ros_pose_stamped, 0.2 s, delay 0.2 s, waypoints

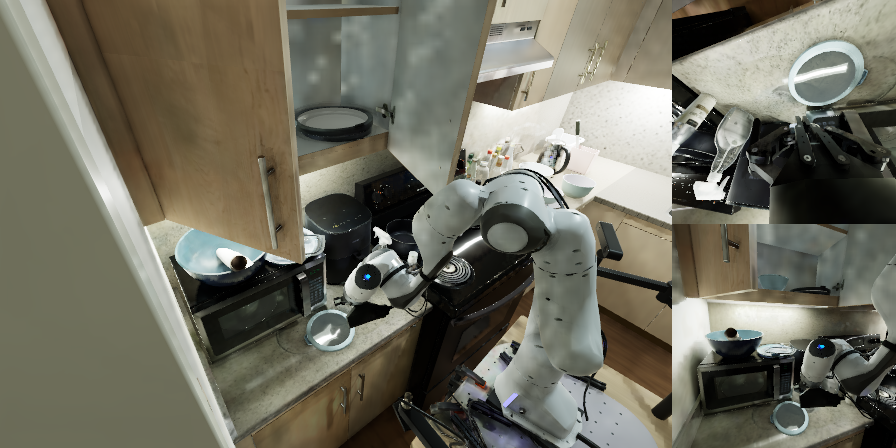R 556 164 153, 45 -26 -85, 39 92 -7, 7. Camera 0 730 1061, 60 -55 -58, -67 -74 0
pose: {position: {x: 0.5556, y: 0.1642, z: 0.1532}, orientation: {x: 0.185, y: 0.945, z: -0.086, w: 0.257}}
gripper: {position: 0.0068}

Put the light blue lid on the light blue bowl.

pose: {position: {x: 0.5922, y: 0.1400, z: 0.1063}, orientation: {x: 0.236, y: 0.933, z: -0.076, w: 0.261}}
gripper: {position: 0.0003}
